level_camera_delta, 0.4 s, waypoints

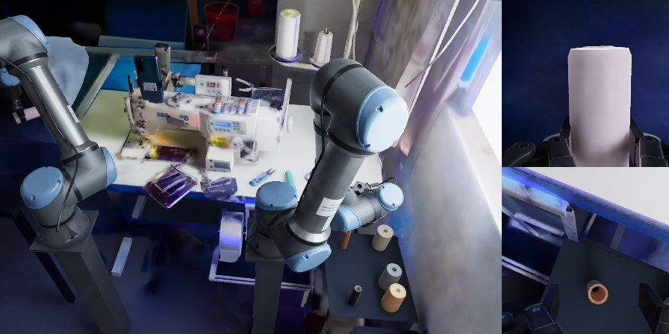R 368 1111 815, -12 93 35, 95 0 31, 69. L -936 1067 1317, -2 100 -2, 58 -1 -81, 45. Camera 1242, 2 71 70, 100 -2 0

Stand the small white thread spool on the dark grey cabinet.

R500500500500500500499 L580426548509510499459
